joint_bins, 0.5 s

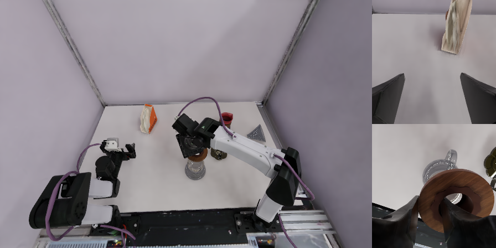R joints 52 99 93 -60 11 27, 246 -12 181, 41 21 -89, 40 -92 -4, 32. L joints 4 81 6 73 6 -1, 340 315 113, 100 -2 -4, -2 -100 3, 86. Camera -118 1 808, 65 0 -76, -2 -100 -1

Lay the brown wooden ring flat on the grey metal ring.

133 126 119 134 129 132 34 128 128 128 128 128 128 255
